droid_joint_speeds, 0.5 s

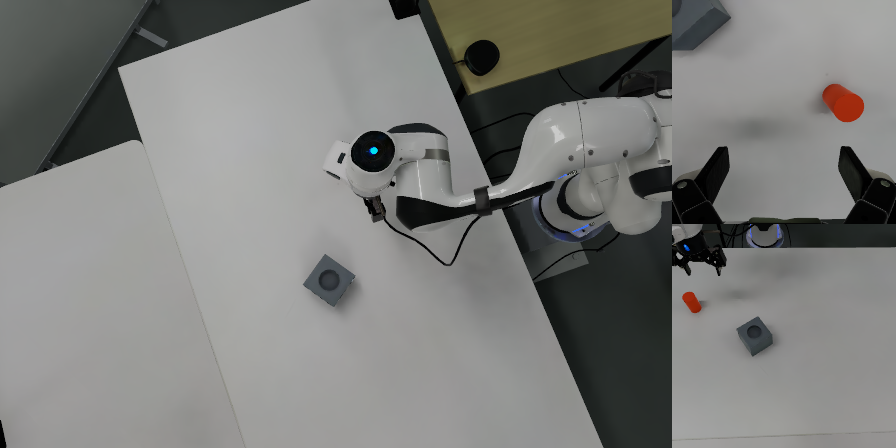R joints -4 -1 -12 -109 -1 109 -16, 539 -155 209, -1 -1 -100, 1 -100 1, 86. Camera 687 84 1504, -5 -15 -99, -94 33 0

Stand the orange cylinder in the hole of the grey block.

[-0.10, 0.15, -0.09, -0.07, 0.05, 0.21, -0.21, 0.00]
